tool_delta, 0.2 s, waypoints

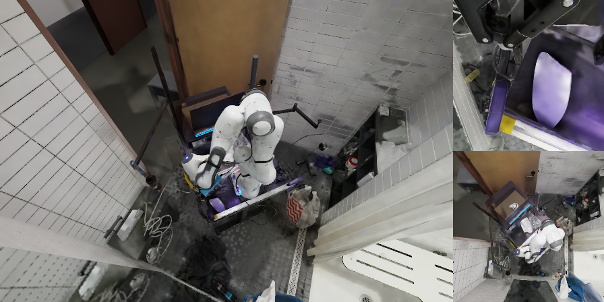R -102 1185 438, 29 92 -25, 67 -2 74, 81. Camera 1276, 0 84 54, 100 0 0

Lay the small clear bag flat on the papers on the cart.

R499502503500501500499
